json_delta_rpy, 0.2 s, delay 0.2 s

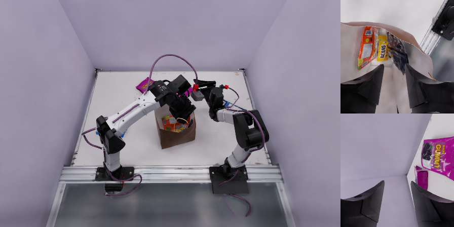R 473 -145 190, 95 25 -16, -16 -4 -99, 55. L 218 -49 249, 6 -51 -86, -88 -43 19, 45. Camera -163 14 969, 49 -1 -87, -1 -100 1

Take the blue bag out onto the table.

{"left": {"position": {"x": -5.1, "y": -0.4, "z": -7.4}, "rotation": {"roll": -1.0, "pitch": 0.8, "yaw": 0.4}, "grip": 0.50}}
